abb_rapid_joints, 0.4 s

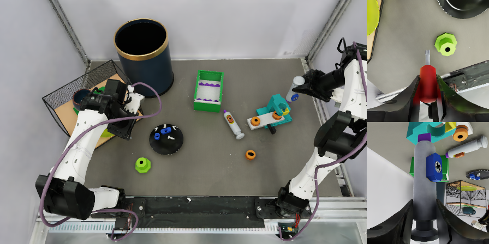R joints -24 110 115 -88 -25 89, 389 -365 237, 25 35 -90, -91 39 -10, 32. L joints -11 74 73 -74 3 13, 222 265 188, 25 -11 -96, -42 -91 -1, 22. Camera -157 31 965, 48 3 -87, 1 -100 -3
T_ROB_R: MoveAbsJ [-23.9,110.4,114.8,-88.3,-25.1,89.1], vmax, fine, tool0;
T_ROB_R: g_MoveTo 32.0;
T_ROB_L: MoveAbsJ [-11.5,73.8,72.6,-73.6,3.1,13.2], vmax, fine, tool0;
T_ROB_L: g_MoveTo 21.8;

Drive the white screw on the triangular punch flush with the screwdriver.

T_ROB_R: MoveAbsJ [-24.2,110.5,109.6,-87.0,-29.0,90.8], vmax, fine, tool0;
T_ROB_R: g_MoveTo 0.0;
T_ROB_L: g_MoveTo 0.0;
